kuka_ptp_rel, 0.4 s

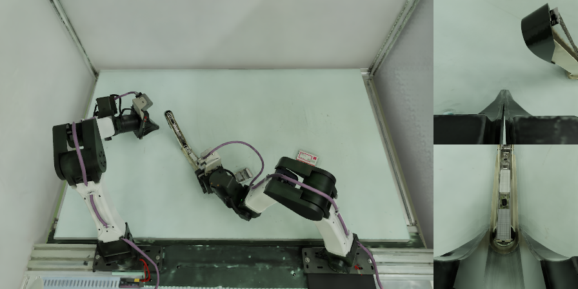R joints 62 121 47 50 24 10, 281 91 19, 75 55 -36, 59 -80 1, 38. L joints 12 117 67 -3 56 45, 454 273 50, 50 -74 -44, -81 -58 5, 0. Camera -180 13 973, 51 3 -86, 2 -100 -3

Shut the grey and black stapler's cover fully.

R: GRIP(32.0)
L: PTP_REL {A1 0.01, A2 0.10, A3 -0.52, A4 1.05, A5 0.09, A6 -0.54}
